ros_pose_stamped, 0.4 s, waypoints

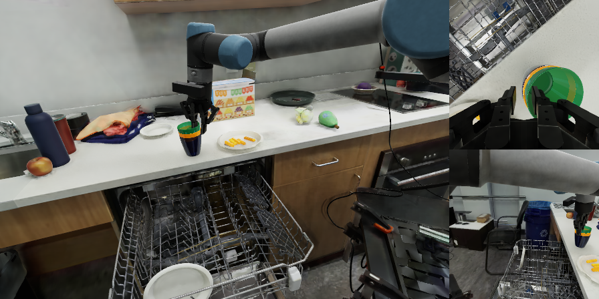R 819 -129 106, 15 1 -99, 99 2 15, 22. Camera 444 457 366, 39 -80 -45, -91 -41 -7
pose: {position: {x: 0.8192, y: -0.1292, z: 0.1062}, orientation: {x: 0.698, y: 0.712, z: 0.056, w: 0.052}}
gripper: {position: 0.0224}

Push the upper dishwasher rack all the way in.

pose: {position: {x: 0.8047, y: -0.1154, z: 0.1789}, orientation: {x: 0.689, y: 0.720, z: 0.048, w: 0.069}}
gripper: {position: 0.0005}
